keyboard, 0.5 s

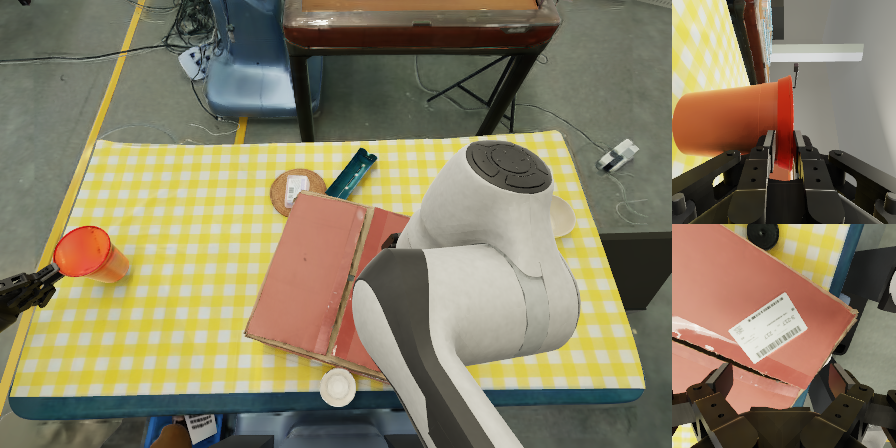R 89 567 121, -15 98 -12, 22 -9 -97, 85. L -598 724 209, 74 -1 67, 0 -100 -1, 16. Camera 876, -1 91 40, 100 1 0

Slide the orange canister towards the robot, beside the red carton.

R> a59 f5 w12 k3 q6 j5 L> d37 s35 e1 x16
